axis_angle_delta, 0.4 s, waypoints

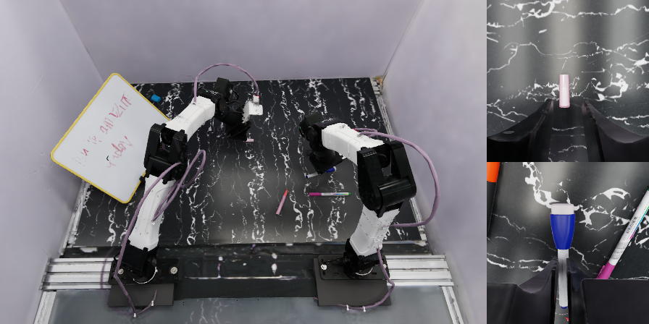R 314 -251 52, 13 -42 -90, -93 -35 4, 9. L 467 5 53, 0 -72 -69, -100 0 0, 30. Camera -192 24 970, 51 -1 -86, -1 -100 0

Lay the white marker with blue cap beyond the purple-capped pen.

right position: -1.0 -2.8 -0.7; rotation: -0.15 -0.13 -0.98 20.7; gripper: 0.0
left position: 0.0 0.0 0.0; gripper: 3.1
